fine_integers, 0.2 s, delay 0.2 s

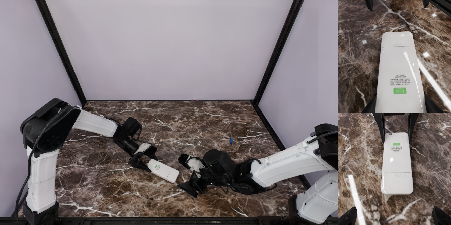R 168 -56 59, 34 72 -60, 90 -43 -1, 88. L 239 81 31, -34 -74 -59, -90 43 -3, 54. Camera -173 2 678, 76 1 -65, 0 -100 0
16823,-5614,5917,-20719,-13005,-10327,8755,23864,8137,3144,11960,-19385,6470,5427

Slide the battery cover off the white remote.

17004,-4834,5876,-20798,-12913,-10266,8836,23065,8364,3494,11834,-18747,6199,4196
